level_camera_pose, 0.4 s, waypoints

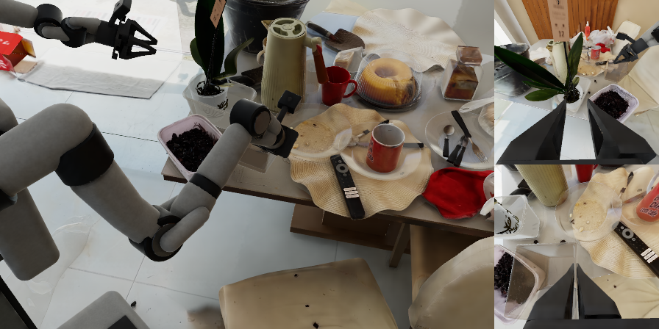R 74 855 868, 17 79 59, 88 14 -45, 3. L -239 721 1078, 93 36 5, 2 9 -100, 34. Camera 990, 0 73 68, 100 0 0
R518714467517579559588514455003 L440680520593536505502509400034

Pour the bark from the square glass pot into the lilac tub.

R518727468515578561588518455000 L455679526597520515515501401035
